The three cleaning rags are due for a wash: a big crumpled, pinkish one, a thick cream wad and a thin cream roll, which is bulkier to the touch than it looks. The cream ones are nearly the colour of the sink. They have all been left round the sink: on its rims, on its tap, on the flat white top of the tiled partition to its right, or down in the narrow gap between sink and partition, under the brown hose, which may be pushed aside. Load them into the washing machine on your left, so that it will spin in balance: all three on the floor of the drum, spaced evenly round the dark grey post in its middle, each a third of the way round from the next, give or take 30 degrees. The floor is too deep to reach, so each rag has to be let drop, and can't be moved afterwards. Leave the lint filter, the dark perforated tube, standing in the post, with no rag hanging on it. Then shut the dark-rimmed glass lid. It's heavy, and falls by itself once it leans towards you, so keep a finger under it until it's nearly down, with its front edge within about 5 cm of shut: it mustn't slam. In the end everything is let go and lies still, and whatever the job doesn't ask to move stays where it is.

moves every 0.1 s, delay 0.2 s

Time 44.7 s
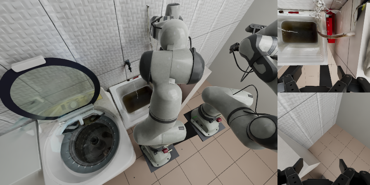C560 R661643411517587546594499467088e613601268 L558669437509599494587495549088e524583327

L552489541508500508500
L551489541508500508500
L543491536507499507500
L536493531505499505500
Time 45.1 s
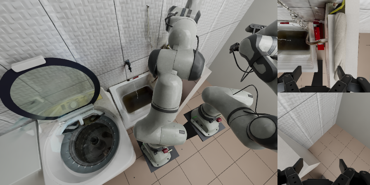C560 R661643411517587546594499467088e613601268 L578666451501600504588498548088e533592338

L523494522503500504500
L516494516503500503500
L507496507
L501498503
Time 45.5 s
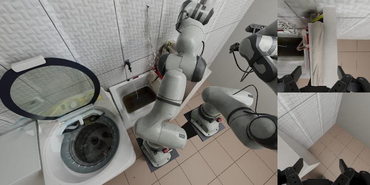C560 R661643411517587546594499467088e613601268 L593663463494599512587500548088e544608348

L496500500
hold
hold
hold
